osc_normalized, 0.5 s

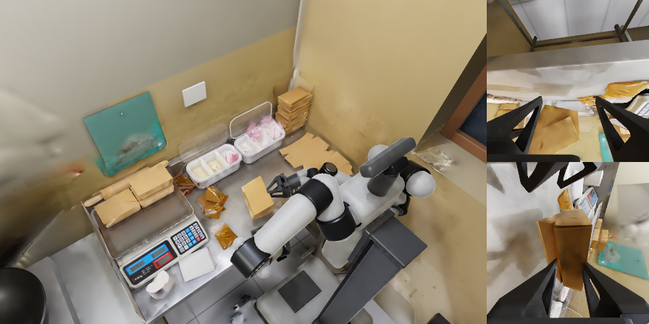R 322 90 120, 35 83 -43, 12 41 90, 39. L 234 185 50, 63 -10 -77, 15 99 -1, 89. Camera -211 623 1251, 50 -38 -78, -60 -80 1

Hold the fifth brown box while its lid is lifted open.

[-0.006, 0.043, -0.127, -0.135, 0.040, 0.005, 0.18, 0.025, -0.057, -0.044, -0.010, -0.076, -0.022, -1.00]
